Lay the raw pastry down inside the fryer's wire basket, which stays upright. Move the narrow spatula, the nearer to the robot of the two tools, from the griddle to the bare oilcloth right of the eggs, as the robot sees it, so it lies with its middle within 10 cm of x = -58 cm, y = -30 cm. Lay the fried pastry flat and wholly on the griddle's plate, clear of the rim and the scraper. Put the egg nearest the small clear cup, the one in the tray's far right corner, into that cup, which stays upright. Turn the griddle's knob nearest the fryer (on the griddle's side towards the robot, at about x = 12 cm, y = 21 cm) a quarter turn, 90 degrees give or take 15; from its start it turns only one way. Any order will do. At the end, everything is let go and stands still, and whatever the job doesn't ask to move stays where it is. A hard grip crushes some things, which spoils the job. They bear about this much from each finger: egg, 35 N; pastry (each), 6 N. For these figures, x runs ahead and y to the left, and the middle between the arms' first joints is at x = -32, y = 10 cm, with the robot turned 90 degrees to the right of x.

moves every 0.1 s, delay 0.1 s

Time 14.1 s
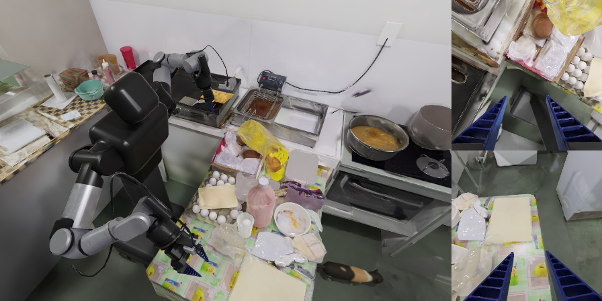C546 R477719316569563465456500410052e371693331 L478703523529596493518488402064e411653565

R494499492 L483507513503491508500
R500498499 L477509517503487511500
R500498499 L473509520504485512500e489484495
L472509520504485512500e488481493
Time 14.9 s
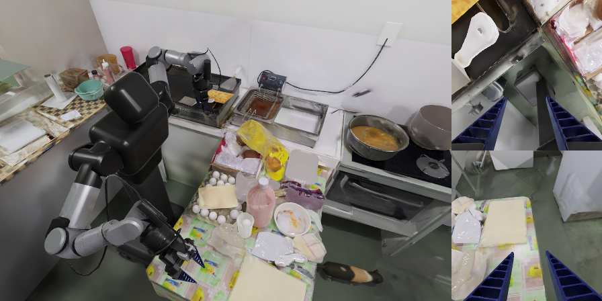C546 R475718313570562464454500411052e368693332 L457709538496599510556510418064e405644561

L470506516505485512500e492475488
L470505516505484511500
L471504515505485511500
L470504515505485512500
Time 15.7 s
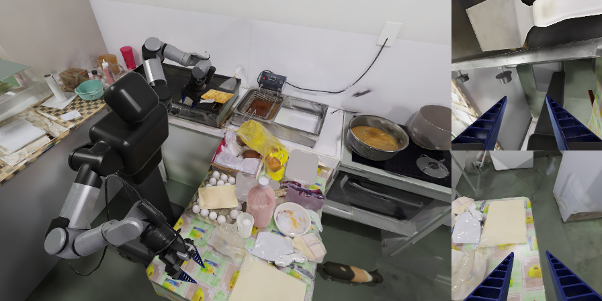C546 R475718313570562464454500411052e368693332 L435713550461591515575541449064e404630554

L483501507503491507500
L483501507503491507500e507485491
L489501505502494504500e506486491
L491500505502495504500
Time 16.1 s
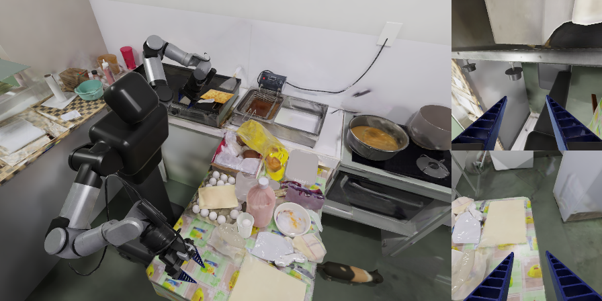C546 R475718313570562464454500411052e368693332 L429713552453587513577548458064e406627552

L492500504502496503500
L492501503502496503500
L492501503501496503500
L493500503501497503500
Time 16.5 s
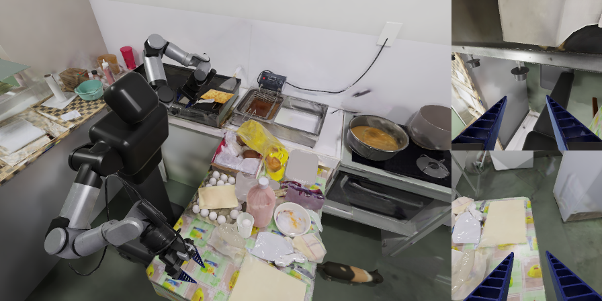C546 R475718313570562464454500411052e368693332 L426713553449585513577552464064e407625551

L494500503501497502500
L495500503501497502500
L495501503501497502500
L496500502
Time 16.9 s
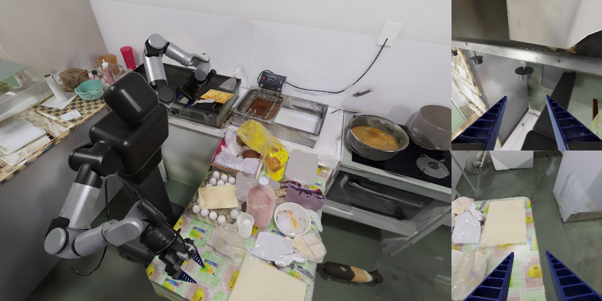C546 R475718313570562464454500411052e368693332 L424714554446583511577555468064e407625551

L498500501
hold
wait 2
L492513502502500503500
L485526504502500506500
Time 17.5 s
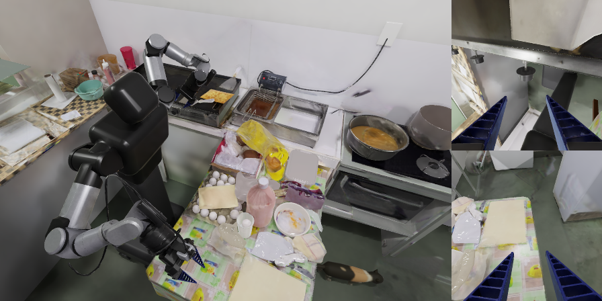C546 R475718313570562464454500411052e368693332 L423715555444582513577556469064e408625551

L488519500500500505500
L489515501501500504500
L488518503502500503500e505511508
L486518501501500504500e504513510
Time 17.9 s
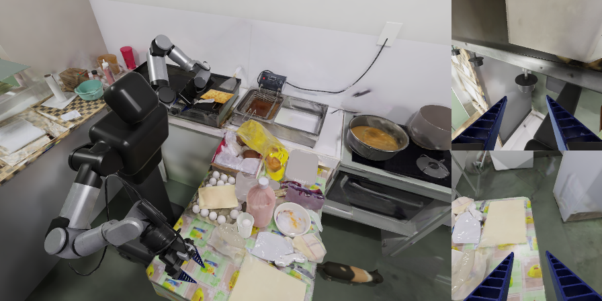C546 R475718313570562464454500411052e368693332 L418722556440579514573561471064e412626553

L490515500500500503500
L494510500
L494508500500500502500
L494508501
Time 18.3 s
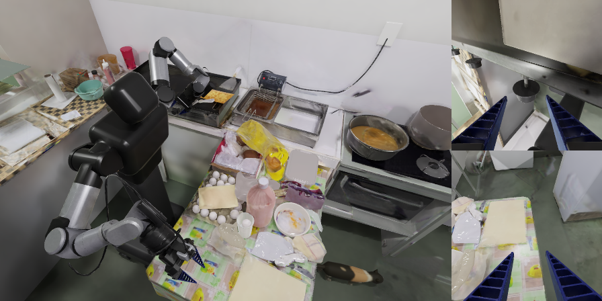C546 R475718313570562464454500411052e368693332 L415728557437576514571564471064e414630555

L494507501
L496505500501500501500e499507504
L496504500e500508505
L497505499
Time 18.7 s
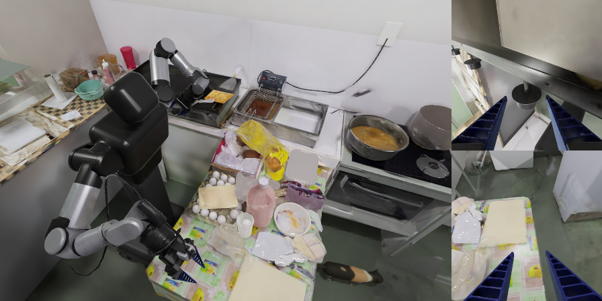C546 R475718313570562464454500411052e368693332 L412730558436575515570566472064e415631556

L496504500500500501500
L497505500
L498503500
hold
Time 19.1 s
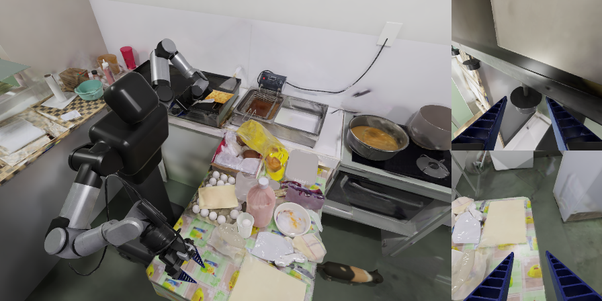C546 R475718313570562464454500411052e368693332 L411732558435574515569566472064e415632557

hold
hold
hold
L500500500500500501460
L500500500500500501460
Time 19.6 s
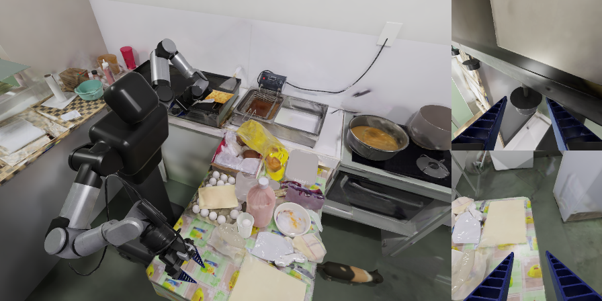C546 R475718313570562464454500411052e368693332 L411732558435574515569567472058e415632557

L500500500500500500460
L500500500500500500460
L500500500500500500460
L500500500500500500460
